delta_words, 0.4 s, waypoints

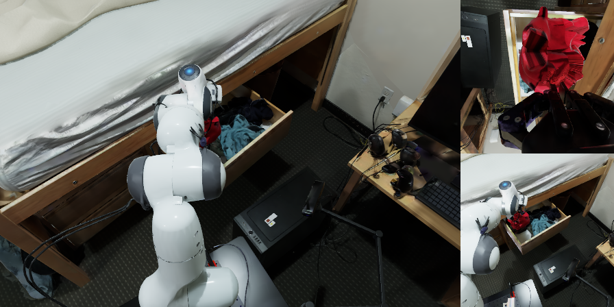R -101 1027 907, 7 95 31, -71 -17 68, 12. Camera 855, 0 82 57, 100 0 0

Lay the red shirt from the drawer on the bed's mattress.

R left 39 up 164 near 70 tipaway 3 tipleft 8 close 12
